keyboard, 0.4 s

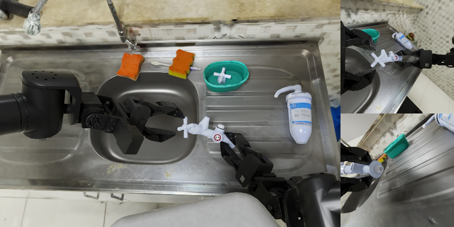R 82 776 236, -41 48 78, -42 66 -62, 24. L -52 692 253, 72 69 7, -50 57 -65, 49. Camera 852, -10 92 38, 99 10 0

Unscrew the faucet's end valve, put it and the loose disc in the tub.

R> x24 L> d15 f15 z2
